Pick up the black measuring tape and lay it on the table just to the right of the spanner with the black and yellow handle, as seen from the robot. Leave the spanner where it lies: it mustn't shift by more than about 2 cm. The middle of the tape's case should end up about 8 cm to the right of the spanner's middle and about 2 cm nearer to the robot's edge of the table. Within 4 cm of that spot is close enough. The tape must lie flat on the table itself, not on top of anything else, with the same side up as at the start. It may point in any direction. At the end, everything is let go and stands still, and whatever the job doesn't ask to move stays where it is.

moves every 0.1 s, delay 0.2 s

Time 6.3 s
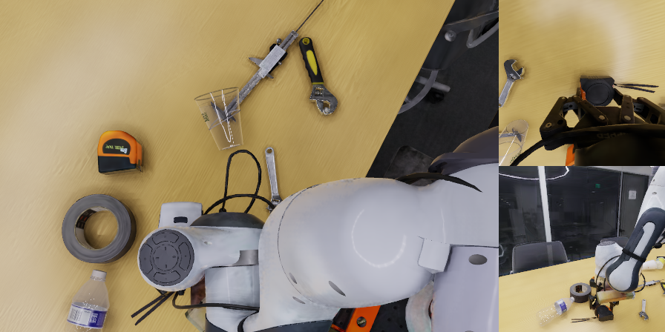C578 R474744257499600500430500429071e548590252

hold
R501495499
R501490499
R502480499
R502470499
R503456500
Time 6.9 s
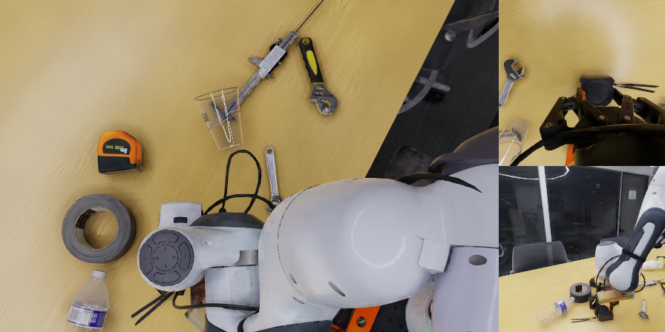C578 R474744257499600500430499429071e549590252

R506445501
R512438507
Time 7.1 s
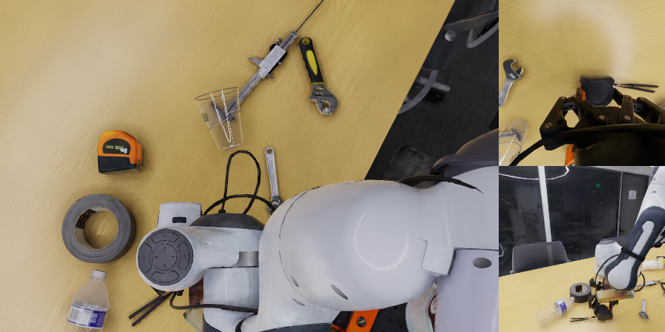C578 R473741256499600499430498429071e550589251

R517436512
R524445519
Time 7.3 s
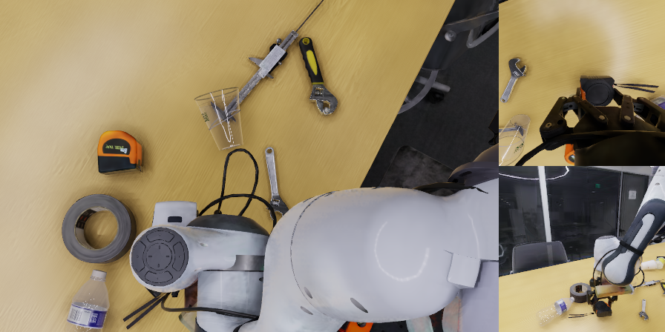C578 R472734256498600498430498429071e554586248

R528454524
R526470519
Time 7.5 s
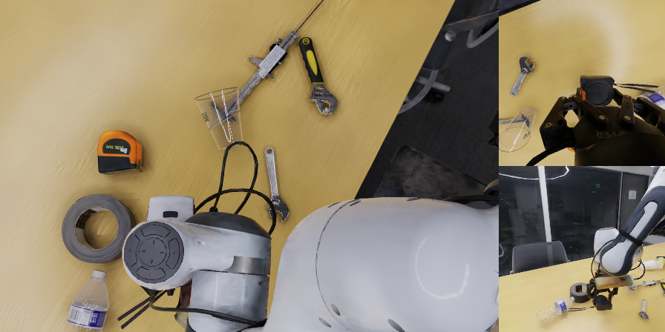C578 R472726258498600499430498429071e560583246

R522481511
R517489504
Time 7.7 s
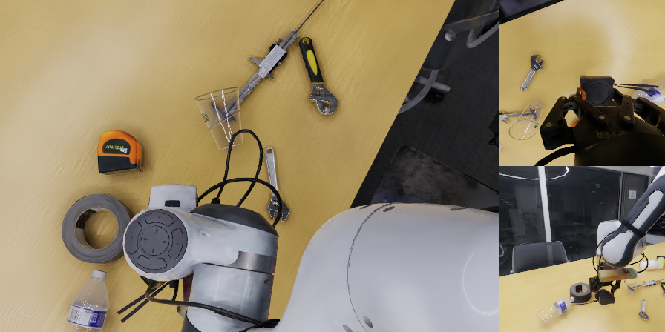C578 R474722262498600499430498429071e564581243

R514492500
R512492500
